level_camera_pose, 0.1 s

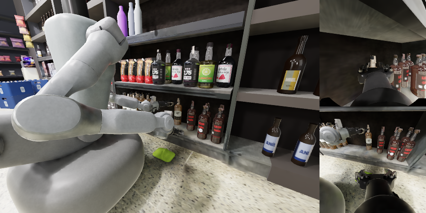R 89 390 688, 27 59 76, 95 -3 -32, 97. L 149 283 1089, 90 -2 43, 43 -1 -90, 47. Camera 517, 0 29 96, 100 0 0
R522597422527559576595497468097 L537571522590498543543499410047

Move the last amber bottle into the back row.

L542572526590498543543500410048
